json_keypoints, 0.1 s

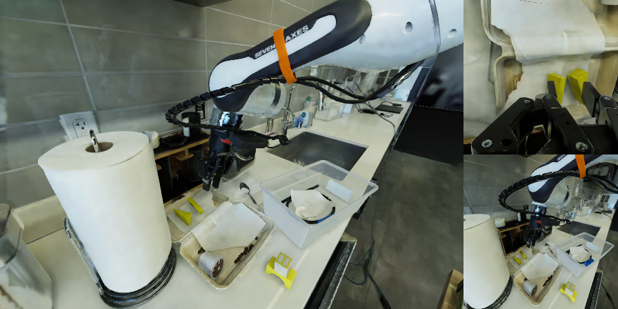R 621 303 125, -5 30 -95, -26 92 30, 36. Camera 235 512 453, 72 -52 -46, -58 -82 3
{"arm": {"points": [626.3, 266.7, 239.6, 628.0, 277.6, 116.9, 613.4, 328.6, 133.9]}}

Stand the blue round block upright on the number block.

{"arm": {"points": [596.9, 240.5, 252.0, 595.2, 247.8, 129.0, 582.7, 300.0, 145.0]}}
